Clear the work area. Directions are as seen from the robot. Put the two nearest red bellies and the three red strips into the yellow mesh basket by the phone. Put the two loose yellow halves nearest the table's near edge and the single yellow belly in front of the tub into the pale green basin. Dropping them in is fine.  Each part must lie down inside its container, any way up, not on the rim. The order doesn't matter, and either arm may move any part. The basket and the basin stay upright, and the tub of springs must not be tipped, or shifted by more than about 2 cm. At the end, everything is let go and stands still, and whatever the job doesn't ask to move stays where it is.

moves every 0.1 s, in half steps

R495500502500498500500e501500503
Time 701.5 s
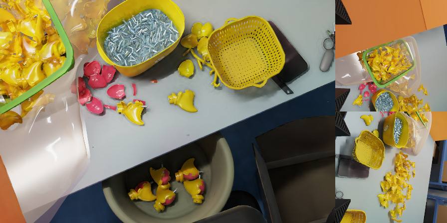C576 R597689317447559561573497568108e616702220 L403627273496584555600499509108e416591168

R482500509502492501500e500502511
R460500518503482503500e500504523
R440500526503472503500e501506539
R422500530505464504500e502506549
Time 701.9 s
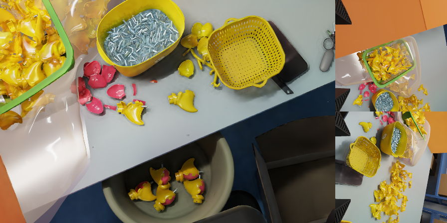C576 R588689321437557553562496578108e616703225 L403627273496584555600499509108e416591168

R404498532507456505500e501504558
R392496530507450505500e500502566
R381496524509446505500e500500572
R374496515509442503500e498496573
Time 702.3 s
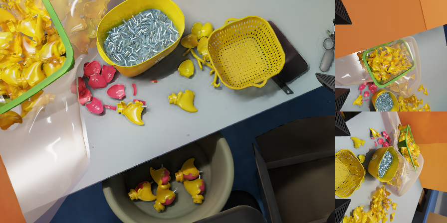C576 R566688326420552530531493595108e616703238 L403627273496584555600499509108e416591168

R373498507510440501500e498490578
R372498496510440501500e498486580
R380504486510440501500e496482579
R389510478511440500500e496476577
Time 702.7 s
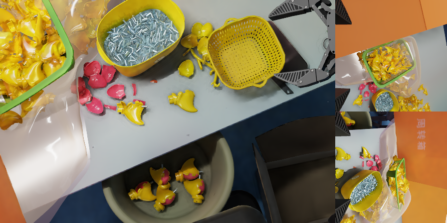C576 R541689324414550498488485598108e616700254 L403627273496584555600499509108e416591168

R404516473508442496500e499470576
R418522469506446496500e500464574
R435528469506450496500e500462566
R451536470505454493500e500460559
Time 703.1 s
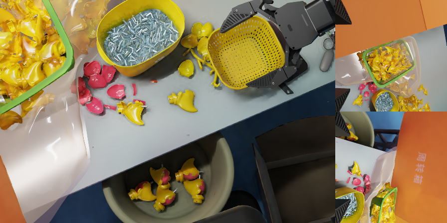C576 R526692319420553471456481588108e616694266 L403627273496584555600499509108e416591168

R467540474505460493500e501460553
R481540476503464492500e503460546
R496542482501470492500e505460540
R506540487501476492500e506462532
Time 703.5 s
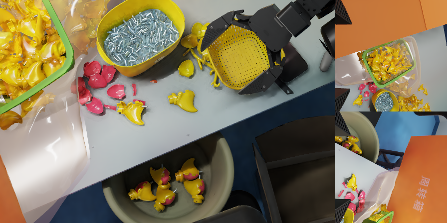C576 R522701313434557452432482571108e617685276 L403627273496584555600499509108e416591168

R513538492500480494500e508464526
R518534496500484494500e507468522
R521530501500490494500e507472515
R519522500499492496500e507478511
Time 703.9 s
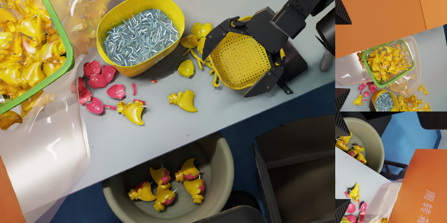C576 R525708312441559445425484564108e618680280 L403627273496584555600499509108e416591168

R516516501499494496500e504484508
R510510501e502490505
R504504501e502496501
hold
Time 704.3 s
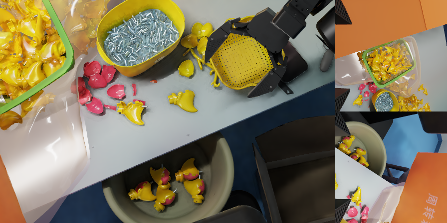C576 R527710312443560444423486562108e618678281 L403627273496584555600499509108e416591168

hold
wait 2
R497502501e497500501
R485508499504496501500e492504506
R466516494506494502500e481508512
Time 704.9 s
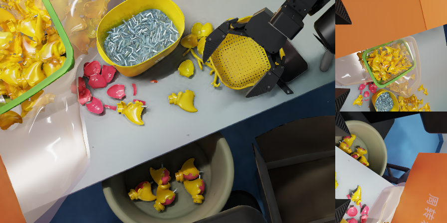C576 R525711312444561444422484561108e617678282 L403627273496584555600499509108e416591168

R447524488508490501500e468512519
R434530483511486500500e457514525
R419532478515480501500e446512532
R408534472518476502500e438508538
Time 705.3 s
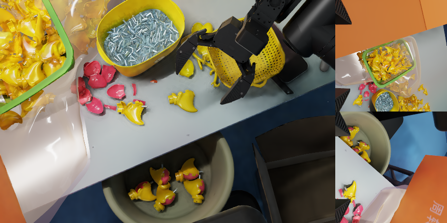C576 R511718309450566444416479551108e608680288 L403627273496584555600499509108e416591168

R402536466523472500500e431502541
R400538459526468498500e423496545
R399536454530464498500e416486547
R406540454535462495500e412476546
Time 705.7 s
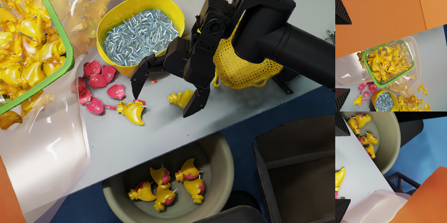C576 R491726301463577449407472525108e592679296 L403627273496584555600499509108e416591168

R416542456538458494500e408466544
R431546461541456493500e408456540
R447548471544454490500e410448534
R463548485546454489500e414442529
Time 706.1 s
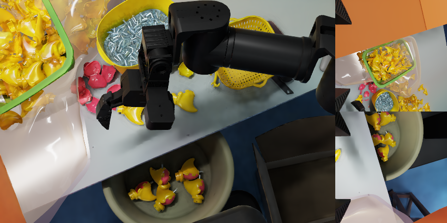C576 R478736294481592466404475487108e574671304 L403627273496584555600499509108e416591168

R475546500547456487500e418436522
R492544516548458485500e425434516
R501540532546460484500e433434510
R511532546541462485500e441438505
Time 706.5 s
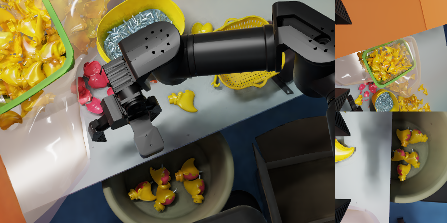C576 R476745298497600494411494454108e560658307 L403627273496584555600499509108e416591168

R517524555539466486500e451442502
R519516555534474487500e460448499
R519508549528480486500e467458497
R513504541520484490500e476468496
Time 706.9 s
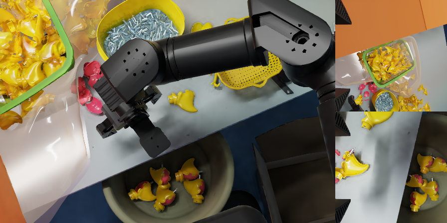C576 R479748308505599516421513440108e552649307 L403627273496584555600499509108e416591168

R508500526513490494500e486480497
R504500512505496498500e494492498
hold
hold
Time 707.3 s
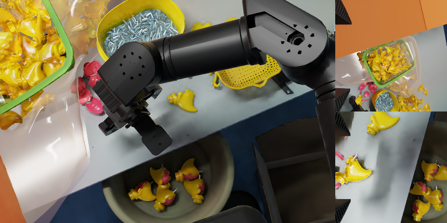C576 R480748310506598519423517438108e550647306 L403627273496584555600499509108e416591168

hold
hold
R500500500500500500472
R502502501500500500472
R502504501500500500476
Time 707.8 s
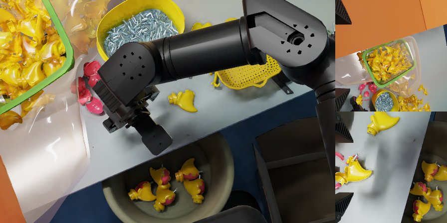C576 R480748310506598520423517438086e550647306 L403627273496584555600499509108e416591168

R504506499500500500489
R504516501e506524500
R504526501e504532499
R503532499
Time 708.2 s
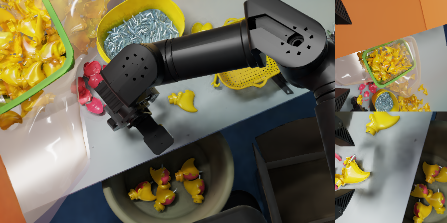C576 R481752311506598520424517438080e551651306 L403627273496584555600499509108e416591168

R501530503
R501526503
R503518499
R501510498
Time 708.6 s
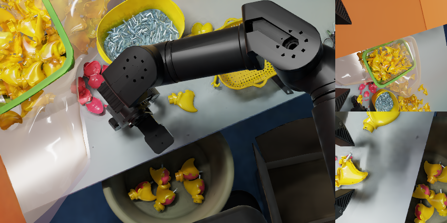C576 R481756312506598520423517438080e550653306 L403627273496584555600499509108e416591168

R501506498500500500460e504518499
R501504496500500500460e504516499
R500504494497502501460
R505504498498502499460
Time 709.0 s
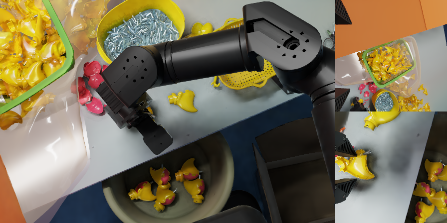C576 R479755311505598520423516438037e551654306 L403627273496584555600499509108e416591168

R508506501501502498460
R510506501501500498469
R508506501501500498471
R508506501501500498471
R508506501501500498471
R508484496
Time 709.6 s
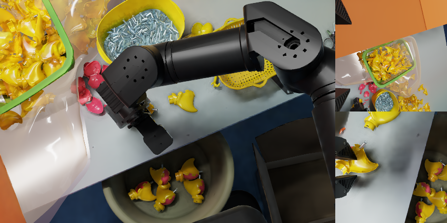C576 R480755312505598520423517438029e552654306 L403627273496584555600499509108e416591168

R505462491
R518442455
R536434426
R528460444
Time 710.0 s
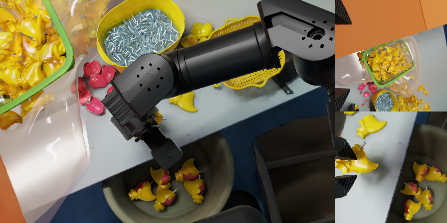C576 R485745303506598520423518438029e558650308 L403627273496584555600499509108e416591168

R507486481
Re504510499
hold
R499500496
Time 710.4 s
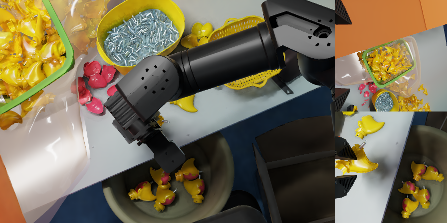C576 R486744302506598520423517438029e559650308 L403627273496584555600499509108e416591168

hold
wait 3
R500504477496498501490e498500499
R504510423489488502490e498494499
R516516362479478505490e497488501
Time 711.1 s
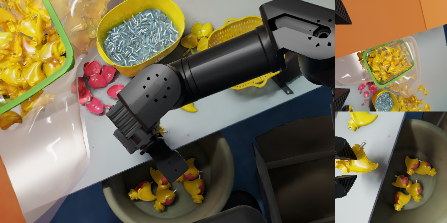C576 R486745291503599514426511433029e559650308 L403627273496584555600499509108e416591168

R534516330473474503490e497482501
R548510343477478500490e497484501
R541504396485486501490e498488499
R521502457494494500490e500494500
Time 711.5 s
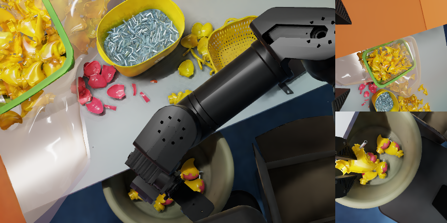C576 R493747264500600500436500424029e559647308 L403627273496584555600499509108e416591168

R506500496
hold
hold
hold
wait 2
